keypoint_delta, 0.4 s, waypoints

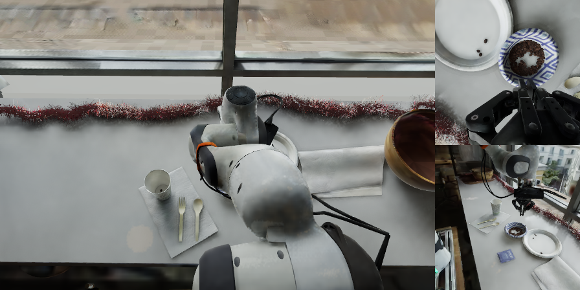R 56 895 416, 1 100 0, -46 0 -89, 10. Camera 1039, 0 89 46, 100 0 0

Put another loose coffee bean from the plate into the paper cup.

R321468447503501485495501518
